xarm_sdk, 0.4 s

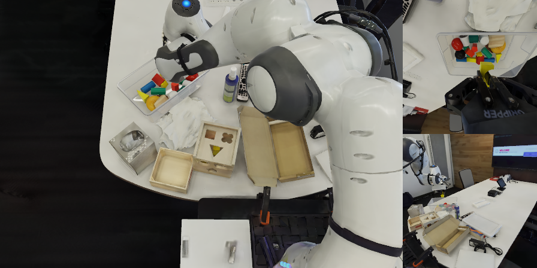R 683 391 218, 31 20 -93, -67 74 -6, 16. Camera -10 293 1008, 45 -2 -89, -1 -100 1
arm.set_servo_cartesian([683.3, 390.7, 217.8, -176.2, 21.5, -136.4])
arm.set_gripper_position(155)

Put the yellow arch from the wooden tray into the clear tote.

arm.set_servo_cartesian([694.1, 399.2, 210.4, -177.1, 23.5, -136.8])
arm.set_gripper_position(0)
